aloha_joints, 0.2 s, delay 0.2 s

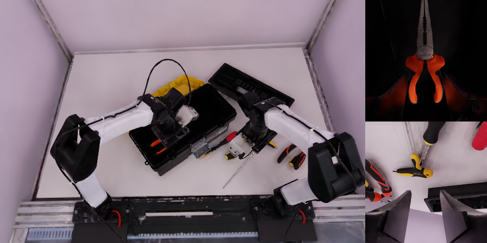R joints 23 81 51 -57 7 -109, 252 -259 80, 11 -9 -99, 74 67 3, 46. L joints -43 99 70 -48 2 12, 236 82 75, 13 -20 -97, -82 -57 0, 52. Camera -199 -9 956, 51 3 -86, -1 -100 -4
[-0.756, 1.722, 1.217, -0.844, 0.043, 0.205, 0.58, 0.397, 1.412, 0.895, -0.986, 0.116, -1.904, 0.52]

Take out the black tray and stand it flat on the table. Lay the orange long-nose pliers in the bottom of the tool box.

[-0.756, 1.722, 1.217, -0.844, 0.043, 0.205, 0.13, 0.404, 1.404, 0.887, -1.010, 0.124, -1.920, 0.53]
